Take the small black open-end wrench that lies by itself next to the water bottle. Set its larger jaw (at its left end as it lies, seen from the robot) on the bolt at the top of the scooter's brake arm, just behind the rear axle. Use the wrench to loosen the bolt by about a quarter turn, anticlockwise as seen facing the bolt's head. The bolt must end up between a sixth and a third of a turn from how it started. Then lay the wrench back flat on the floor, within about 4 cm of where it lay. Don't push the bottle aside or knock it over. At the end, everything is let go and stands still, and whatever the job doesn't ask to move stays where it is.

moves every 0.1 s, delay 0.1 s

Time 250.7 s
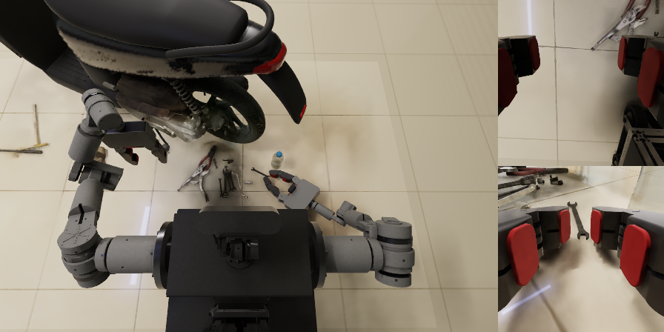C569 R533852368428532562565499576045e622752280 L393773362501600500600499501106e362710324

hold
R499499500500500500505
hold
hold
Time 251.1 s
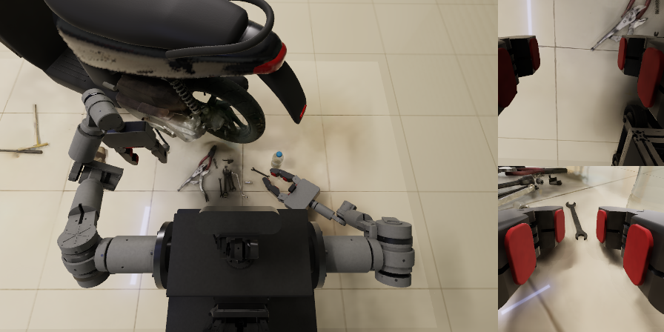C569 R533852368428533562565499576042e622752280 L393773362501600500600499501106e362710324

R500500501500500500514
hold
hold
R500500499500500500511
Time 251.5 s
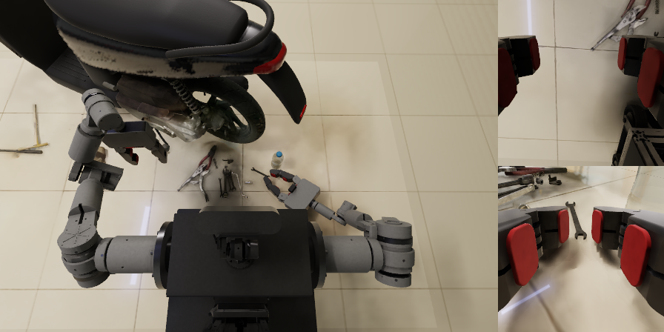C569 R533852369429533562565499576047e622752280 L393773362501600500600499501106e362710324

hold
R500500500500500500512
hold
hold
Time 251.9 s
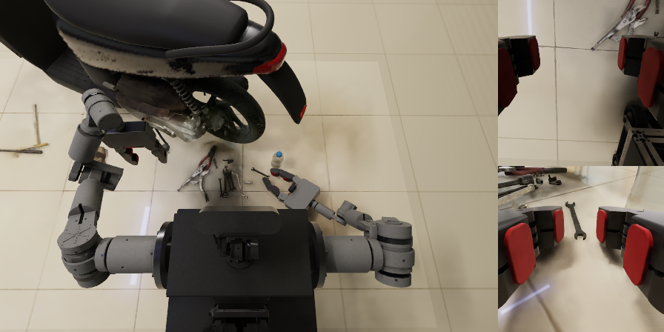C569 R533852369429533562565499576043e622752280 L393773362501600500600499501106e362710324

R500500500500500500513
hold
hold
R500500500500500500516
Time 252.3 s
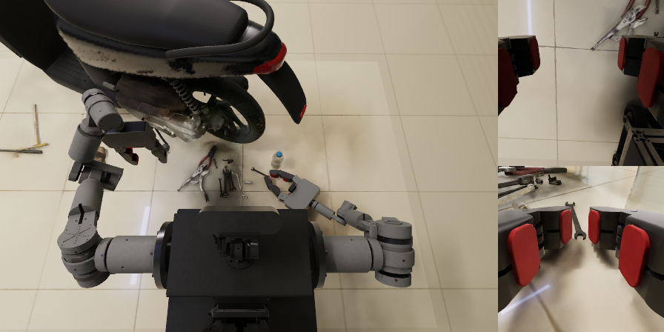C569 R533852369429533562565499576043e622752280 L393773362501600500600499501106e362710324

hold
R500500500500500500505
R500500500500500500512
hold
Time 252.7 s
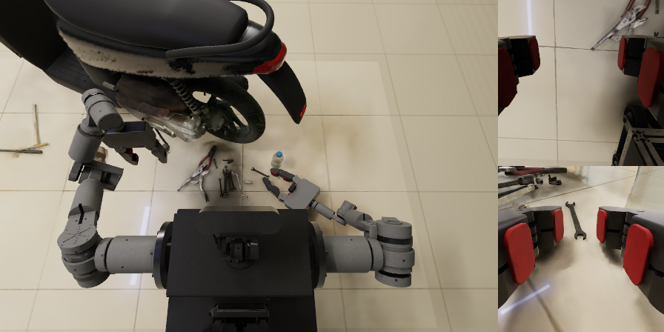C569 R533852369429533562565499576045e622752280 L393773362501600500600499501106e362710324

R500500500500500500511
hold
hold
R500500500500500500514
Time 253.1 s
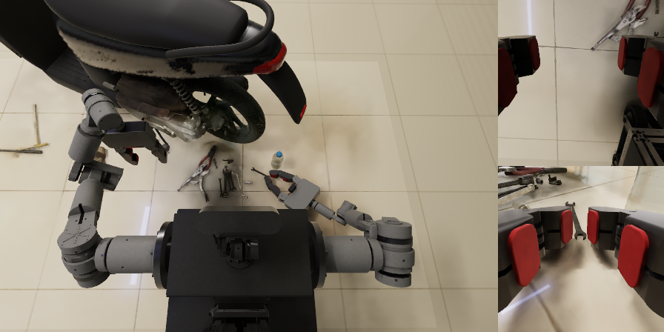C569 R533852369429533562565499576042e622752280 L393773362501600500600499501106e362710324

R500501500
hold
R500501500500500500516
R500502500
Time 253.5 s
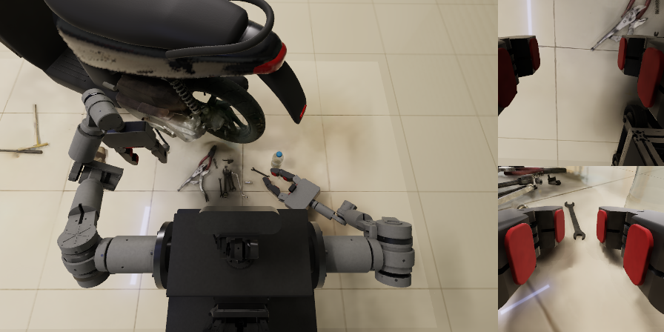C569 R533852369429533562565498576044e622752280 L393773362501600500600499501106e362710324

R500502500500500500512
R499502499
R500502500500500500506
R500502499
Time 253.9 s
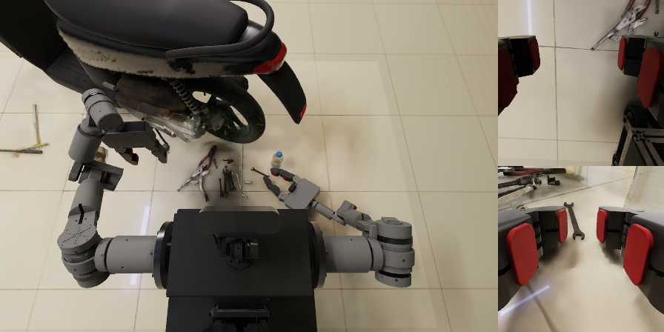C569 R533852369429532562565499576048e621752280 L393773362501600500600499501106e362710324

hold
R500502500
R500500500
R500500500500500500505
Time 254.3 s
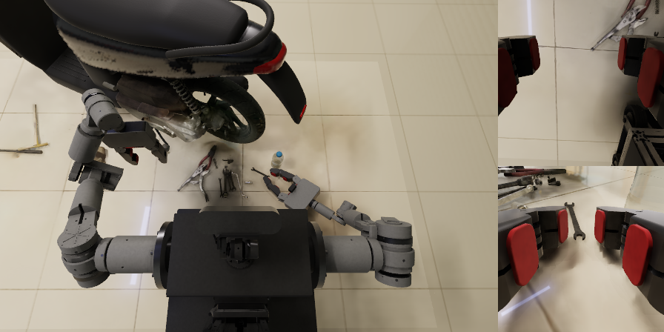C569 R533853369428532562565499576048e620753280 L393773362501600500600499501106e362710324

R502501501
hold
hold
hold
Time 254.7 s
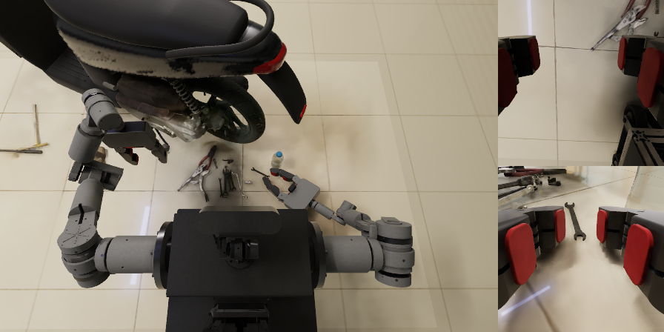C569 R533853369428532562565499576046e620752280 L393773362501600500600499501106e362710324

R500500500500500500507
hold
hold
hold
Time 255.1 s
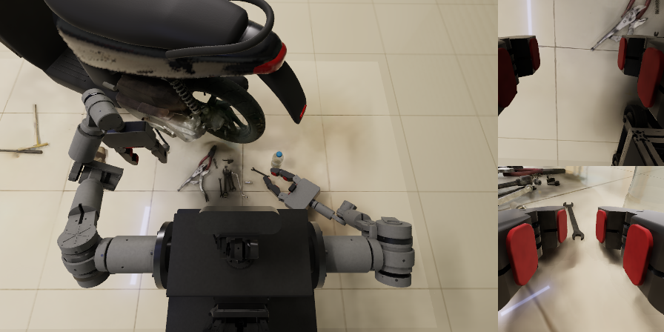C569 R533852369429532562565499576050e620752280 L393773362501600500600499501106e362710324

hold
R500500499500500500508
hold
hold
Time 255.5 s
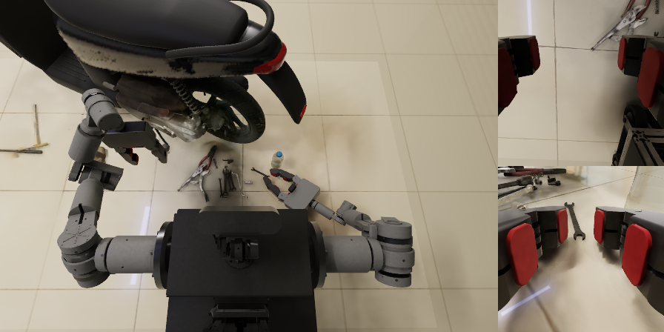C569 R533852369429532562565499576047e620752280 L393773362501600500600499501106e362710324

hold
hold
R500500500500500500508
hold
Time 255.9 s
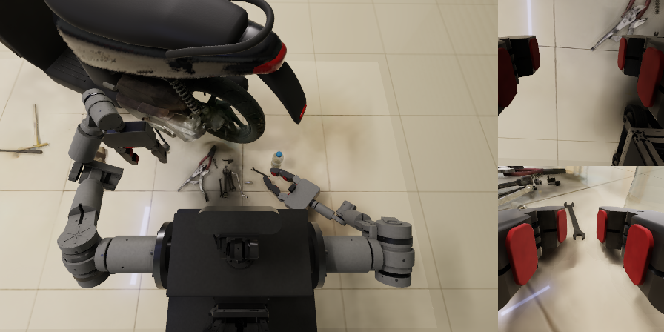C569 R533853369429532562565499576048e620752280 L393773362501600500600499501106e362710324

hold
hold
hold
R500501500500500500507
